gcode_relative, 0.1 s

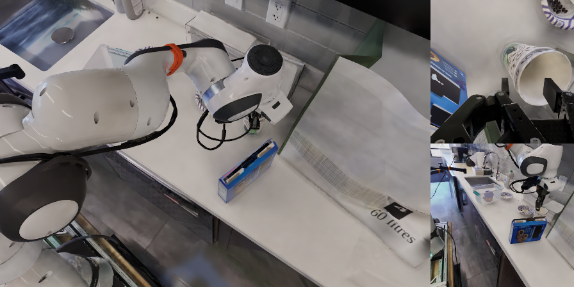R 651 -73 174, 23 12 -97, 77 58 26, 46. Camera 201 -308 949, 35 29 -89, 66 -75 1

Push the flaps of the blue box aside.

G91 G1 X-9.7 Y-1.8 Z2.8 A-0.9 B0.9 C3.9 S86.6
